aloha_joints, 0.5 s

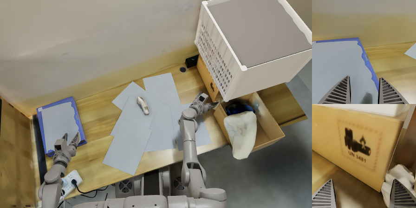R joints -53 6 6 -71 12 -24 -42, 687 -389 37, 63 -55 -55, -64 -77 5, 119. L joints 116 28 -31 -126 -40 34 -3, 437 457 112, 83 4 -55, 6 -100 1, 59. Camera -8 -46 1428, 43 0 -90, -3 -100 -2
[2.026, 0.486, -0.544, -2.206, -0.692, 0.585, -0.055, 0.49, -0.931, 0.109, 0.097, -1.231, 0.204, -0.423, -0.726, 0.99]

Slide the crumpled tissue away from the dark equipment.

[1.955, 0.492, -0.408, -2.213, -0.650, 0.550, -0.021, 0.50, -0.963, 0.111, 0.044, -1.263, 0.246, -0.423, -0.777, 1.00]
